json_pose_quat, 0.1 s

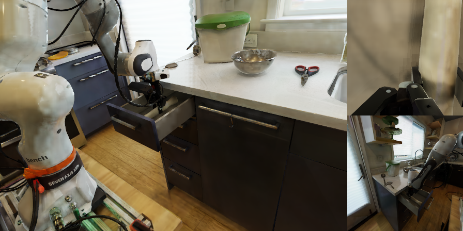R 527 159 -133, 1 0 -100, 1 100 0, 35. Camera -84 -563 374, 61 61 -51, 65 -75 -13
{"arm": {"position": [0.527, 0.159, -0.133], "rotation": [0.004, 0.005, 1.000, 0.001], "gripper": 0.035}}

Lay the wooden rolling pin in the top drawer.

{"arm": {"position": [0.523, 0.159, -0.135], "rotation": [-0.001, 0.005, 1.000, 0.001], "gripper": 0.006}}
